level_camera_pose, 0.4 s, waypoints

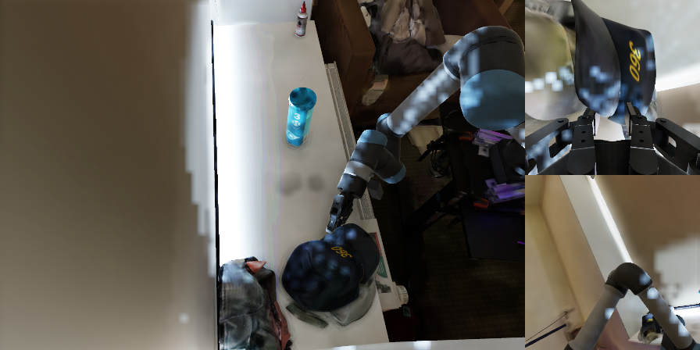R 199 907 297, -44 28 -85, -41 -91 -8, 29. Camera 975, 0 89 46, 100 0 0
R550727324456528415459409492029

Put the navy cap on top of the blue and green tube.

R550722325453513413452413513000
